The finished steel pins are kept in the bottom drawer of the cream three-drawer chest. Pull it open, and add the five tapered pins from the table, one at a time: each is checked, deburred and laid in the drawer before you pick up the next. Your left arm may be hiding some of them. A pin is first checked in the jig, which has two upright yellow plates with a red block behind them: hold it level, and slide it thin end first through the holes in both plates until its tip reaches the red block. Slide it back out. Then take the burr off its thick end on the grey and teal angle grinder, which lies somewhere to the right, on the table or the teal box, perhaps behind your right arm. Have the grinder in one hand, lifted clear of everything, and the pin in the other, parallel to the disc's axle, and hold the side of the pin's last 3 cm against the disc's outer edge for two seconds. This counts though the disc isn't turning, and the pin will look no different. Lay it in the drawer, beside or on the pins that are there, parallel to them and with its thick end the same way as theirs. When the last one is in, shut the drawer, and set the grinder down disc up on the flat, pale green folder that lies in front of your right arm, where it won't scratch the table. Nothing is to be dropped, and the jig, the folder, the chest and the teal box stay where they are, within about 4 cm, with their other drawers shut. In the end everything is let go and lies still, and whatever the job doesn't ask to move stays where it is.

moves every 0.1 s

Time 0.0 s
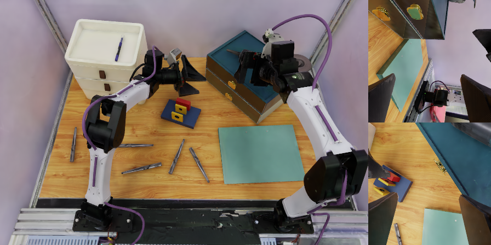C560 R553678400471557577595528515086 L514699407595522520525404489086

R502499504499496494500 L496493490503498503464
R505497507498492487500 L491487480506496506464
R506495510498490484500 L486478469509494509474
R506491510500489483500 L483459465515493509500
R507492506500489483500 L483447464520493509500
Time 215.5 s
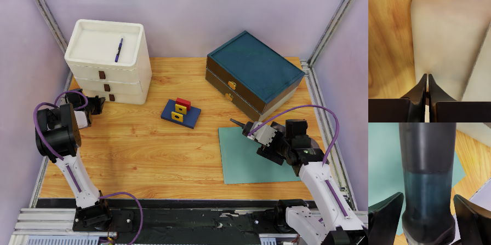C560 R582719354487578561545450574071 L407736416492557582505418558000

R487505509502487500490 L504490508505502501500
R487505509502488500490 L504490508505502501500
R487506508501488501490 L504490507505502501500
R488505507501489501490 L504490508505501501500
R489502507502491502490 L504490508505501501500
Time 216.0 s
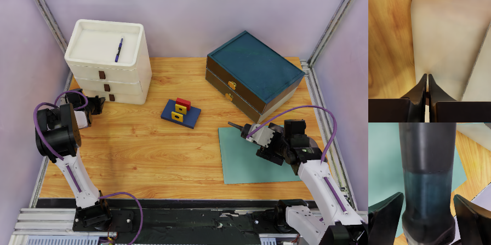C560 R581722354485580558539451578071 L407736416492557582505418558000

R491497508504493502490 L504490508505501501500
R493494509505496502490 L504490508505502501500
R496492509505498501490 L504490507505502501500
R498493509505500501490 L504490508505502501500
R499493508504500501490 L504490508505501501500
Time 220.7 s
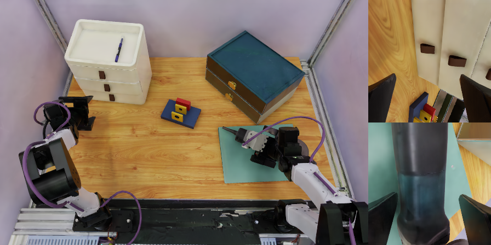C560 R579733359480573565536443574086 L406716392494553584507416554084

R500503496497499500500
R498496491497499500500
R496489487497499500500
R494478480497499500500
R493470474496500500500
R492461468495500500500
R493461461491500500500
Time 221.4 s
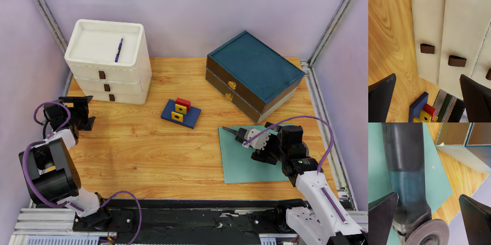C560 R576716358478565573535435568086 L406716392494553584507416554084

R498462457486501500500
R503467454481502499500
R505490459479502499500
R504510462479502499500
R503531465478501499500
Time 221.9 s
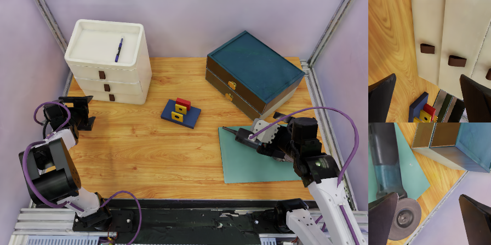C560 R576696355478561576535432565086 L406716392494553584507416554084

R503534468479501499500
R502529472482501499500
R502526474483501499500
R502524477485501499500
R501520480487500499500
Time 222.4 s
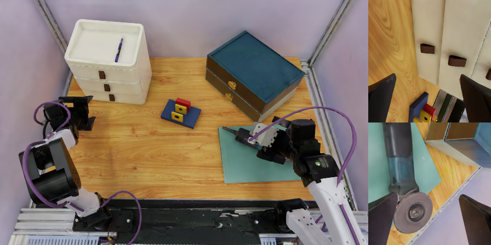C560 R576700351479567571536438570086 L406716392494553584507416554084

R501516483490500499500
R501512486492500499500
R501508490494500500500
R501505494497500500500
R501502497
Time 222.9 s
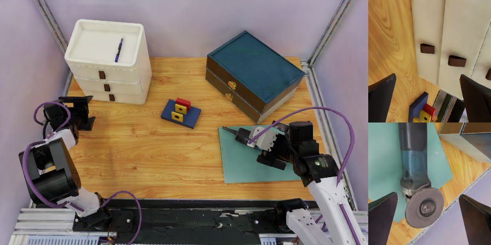C560 R576704347480574564535444575086 L406716392494553584506416554084

hold
hold
hold
hold
hold
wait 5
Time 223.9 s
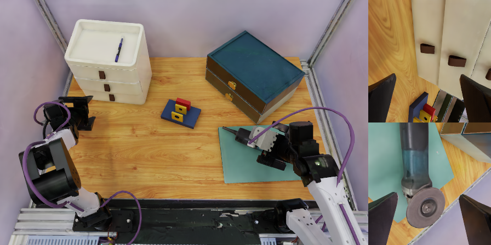C560 R576704347479574564536445575086 L406716392494553584506416554084

hold
hold
hold
hold
hold
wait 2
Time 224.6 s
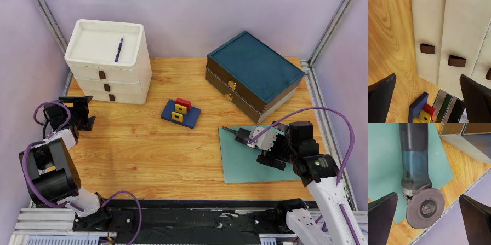C560 R576704347479574564536445575086 L406716392494553584506416554084

hold
hold
hold
hold
hold
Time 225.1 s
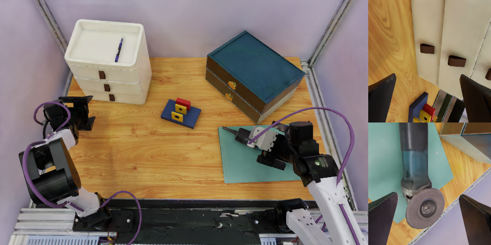C560 R576704347479574564535444575086 L406716392494553584506416554084

done
